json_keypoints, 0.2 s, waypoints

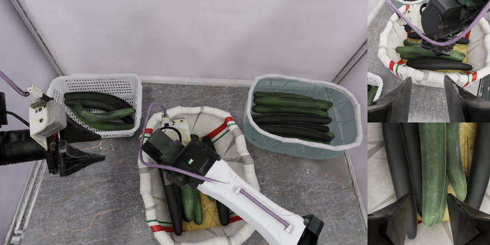R 297 18 197, 45 3 -89, 18 -98 6, 49. L 280 191 413, 29 -90 -31, -95 -31 2, 44. Camera 70 20 888, 49 -1 -87, 0 -100 1
{"right": {"points": [243.6, 14.8, 304.7, 291.0, 52.2, 195.4, 303.5, -15.8, 199.5]}, "left": {"points": [245.4, 299.7, 450.7, 250.2, 181.2, 414.0, 310.6, 201.3, 412.4]}}

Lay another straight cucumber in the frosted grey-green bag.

{"right": {"points": [244.1, 15.2, 302.5, 290.5, 52.6, 192.6, 303.2, -15.9, 196.8]}, "left": {"points": [245.3, 299.7, 452.0, 249.8, 181.4, 414.7, 310.3, 201.3, 413.5]}}
